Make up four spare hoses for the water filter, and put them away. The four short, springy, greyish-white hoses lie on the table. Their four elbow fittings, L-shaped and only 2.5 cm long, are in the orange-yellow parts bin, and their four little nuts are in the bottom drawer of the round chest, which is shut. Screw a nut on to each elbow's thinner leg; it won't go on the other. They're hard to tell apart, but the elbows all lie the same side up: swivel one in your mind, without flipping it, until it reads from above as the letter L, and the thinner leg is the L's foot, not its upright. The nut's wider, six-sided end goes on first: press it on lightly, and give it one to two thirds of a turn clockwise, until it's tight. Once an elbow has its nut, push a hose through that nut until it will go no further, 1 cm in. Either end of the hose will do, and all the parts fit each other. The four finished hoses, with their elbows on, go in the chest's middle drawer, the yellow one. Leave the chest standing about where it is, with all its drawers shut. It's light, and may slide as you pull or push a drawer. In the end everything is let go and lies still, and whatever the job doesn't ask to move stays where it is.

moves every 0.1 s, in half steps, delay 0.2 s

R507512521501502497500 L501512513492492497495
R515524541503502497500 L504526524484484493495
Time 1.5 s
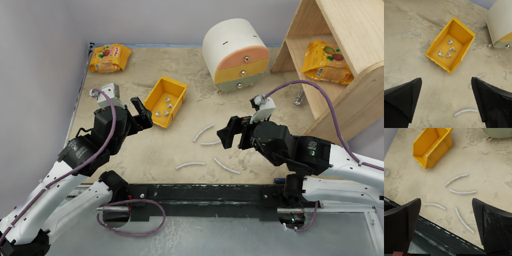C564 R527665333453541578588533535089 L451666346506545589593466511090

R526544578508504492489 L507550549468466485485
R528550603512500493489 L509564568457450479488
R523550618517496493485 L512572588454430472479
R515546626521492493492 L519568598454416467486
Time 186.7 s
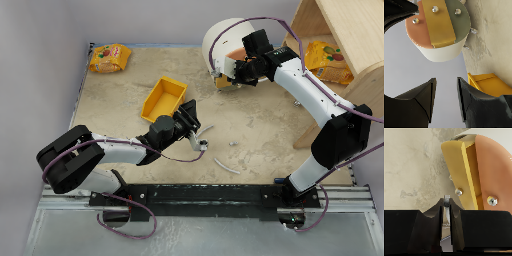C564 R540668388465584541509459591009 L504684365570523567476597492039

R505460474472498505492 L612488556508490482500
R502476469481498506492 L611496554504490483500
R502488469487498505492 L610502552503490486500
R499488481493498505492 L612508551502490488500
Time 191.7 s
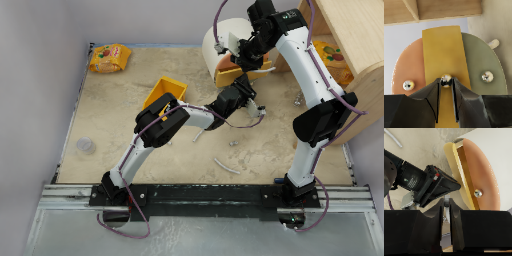C564 R540659387462588527510475596009 L551687400568511573488599496021

L524500397498510501490
L524500397496510502490
L525500399496510502490
L524500406496510502490
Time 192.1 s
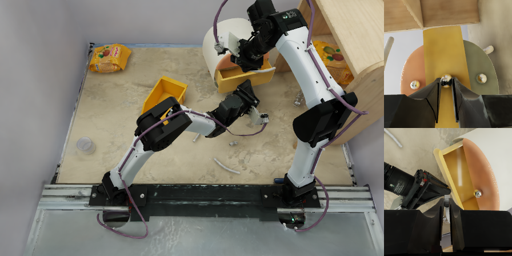C564 R540659387462588527510475596009 L554687389569509571489599498021

L523500408496510502490
L518500428496510502490
L512500445496510502490
L507498460496508502490
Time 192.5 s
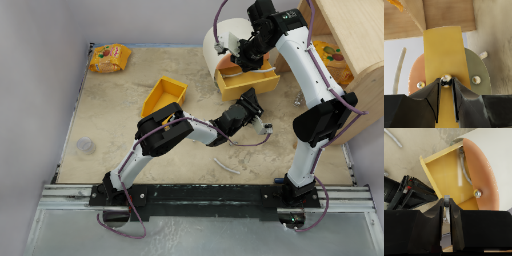C564 R540659387462588527510475596009 L556687381570509571489599498021

L506498463494508502490
L506498463494508502490
L506498463494508502490
L507500469496508502490
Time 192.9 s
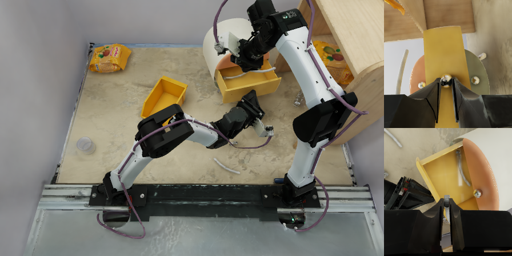C564 R540659387462588527510475596009 L557687379571509570489599498021

L505500481496506502490
L503500492
hold
hold
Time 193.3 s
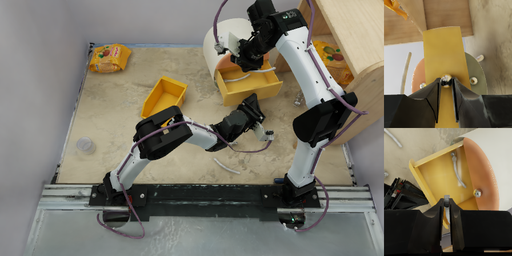C564 R540659387462588527510475596009 L557687376572511568488599497021

hold
hold
hold
L503500497499500498518
